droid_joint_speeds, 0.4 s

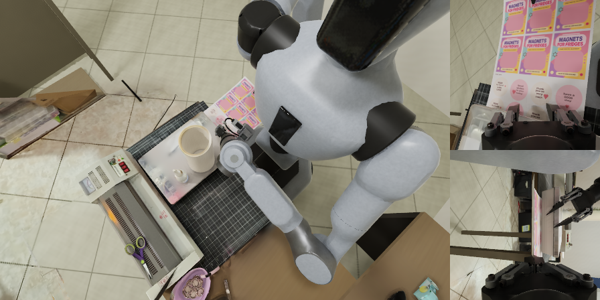R joints -152 71 16 89 -70 -12 78, -101 -246 33, 96 -1 -29, 28 0 96, 1. L joints 18 -73 54 -115 24 6 66, 122 -200 42, -32 -51 -80, -21 86 -47, 44. Camera 357 60 904, -20 -22 -96, -74 68 0

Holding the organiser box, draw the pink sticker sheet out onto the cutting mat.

[-0.05, 0.02, -0.01, -0.13, 0.01, 0.02, 0.08, 1.00, -0.03, 0.00, 0.03, 0.00, -0.03, 0.02, -0.03, 0.51]
